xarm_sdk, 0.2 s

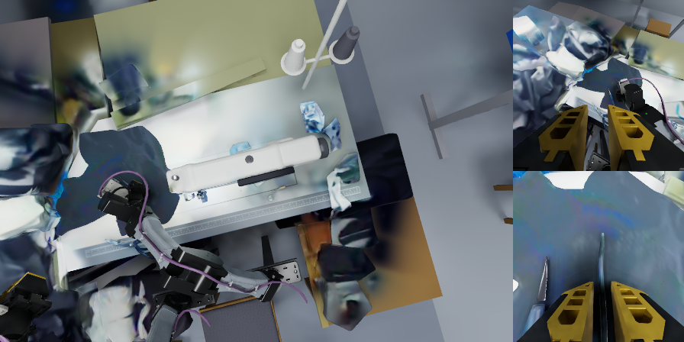R 425 255 20, 55 35 -76, 64 -76 11, 18. L 240 333 401, 64 30 -70, 43 -90 0, 22. Camera 309 -182 952, 8 -2 -100, -24 -97 0
right.set_servo_cartesian([425.5, 255.2, 19.7, 171.8, -40.0, 45.3])
right.set_gripper_position(168)
left.set_servo_cartesian([240.2, 333.0, 400.7, 179.7, -45.4, 25.7])
left.set_gripper_position(197)

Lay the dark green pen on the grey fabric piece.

right.set_servo_cartesian([433.8, 258.0, 24.4, 171.6, -42.4, 43.8])
left.set_servo_cartesian([240.3, 332.8, 400.9, 179.6, -45.4, 25.6])
left.set_gripper_position(200)
